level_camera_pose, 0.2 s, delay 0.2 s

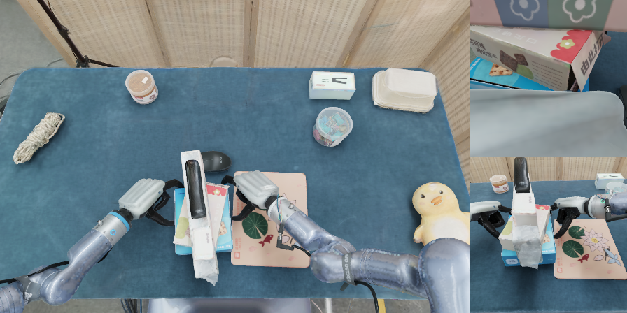R -18 787 172, -80 51 -31, -34 3 94, 77, tips -32 79 130, -43 141 146, -43 71 94, -50 77 71, -59 81 52. L -152 779 161, 70 70 -14, 16 3 99, 75, tips -12 78 135, -2 140 153, 13 75 101, 26 80 83, 41 83 71. Camera 836, 0 93 36, 100 1 0
R496697293420551469466503594077t500500500i500500500m500500500r500500500l500500500 L462695290570570486516503599075t500500500i500500500m500500500r500500500l500500500

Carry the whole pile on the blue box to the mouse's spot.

R476695293421549464460503592073 L448693290572569490512502599072i500501500
